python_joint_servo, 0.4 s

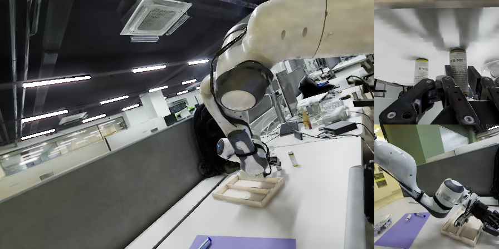R joints 23 67 -47 -105 -14 149 111, 524 -377 39, -23 -75 -62, 96 -27 -3, 23. Camera 128 487 425, 70 -71 -5, -67 -64 -39
arm.servo_j([0.394, 1.176, -0.820, -1.829, -0.240, 2.594, 1.933])
arm.gripper.move(0.023)

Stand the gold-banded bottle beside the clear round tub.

arm.gripper.move(0.048)
